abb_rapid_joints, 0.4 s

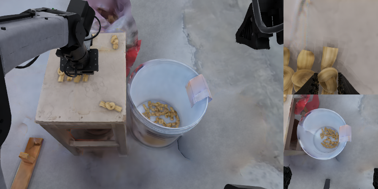R joints -12 77 99 -84 -7 -12, 277 -266 311, 49 3 -87, 3 -100 -1, 94. L joints -19 123 89 -44 -4 -16, 433 93 17, 23 -1 -97, -6 -100 -1, 24. Camera 54 0 553, 46 -12 -88, -13 -99 7
T_ROB_R: MoveAbsJ [-12.5,76.7,99.5,-84.2,-7.1,-12.3], vmax, fine, tool0;
T_ROB_R: g_MoveTo 94.0;
T_ROB_L: MoveAbsJ [-19.1,122.6,89.4,-43.8,-4.0,-15.5], vmax, fine, tool0;
T_ROB_L: g_MoveTo 24.2;

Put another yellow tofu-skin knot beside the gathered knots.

T_ROB_L: MoveAbsJ [-18.2,120.4,104.4,-58.7,-2.4,-10.5], vmax, fine, tool0;
T_ROB_L: g_MoveTo 24.3;
